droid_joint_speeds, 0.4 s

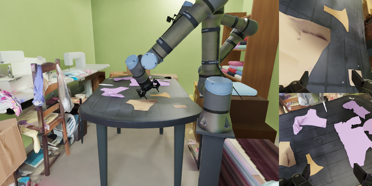R joints -71 -53 -112 -77 82 16, 370 -355 426, 48 2 -88, 3 -100 -1, 88. L joints -78 -95 -130 -68 55 74, 370 90 78, -20 -62 -75, -76 -38 52, 87. Camera 71 1158 387, 33 -91 -26, -94 -34 0

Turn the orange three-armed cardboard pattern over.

[0.00, 0.00, 0.00, 0.00, 0.00, 0.00, 0.00, 0.28, -0.14, -0.17, 0.43, -0.14, 0.75, 0.00]
